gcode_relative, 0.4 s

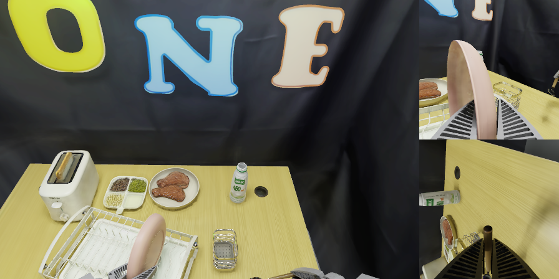R 341 -303 145, 62 43 -66, -61 -26 -75, 11. L 349 119 180, 67 -71 -21, -70 -70 11, 29. Camera 0 -22 963, 75 -3 -66, -1 -100 3

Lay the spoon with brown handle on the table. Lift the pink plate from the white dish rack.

T1 G91 G1 X-26.1 Y-25.5 Z-76.5 A3.8 B16.3 C-9.0 S0.0
T2 G91 G1 X-2.7 Y-9.9 Z42.6 A0.0 B0.0 C0.0 S0.0
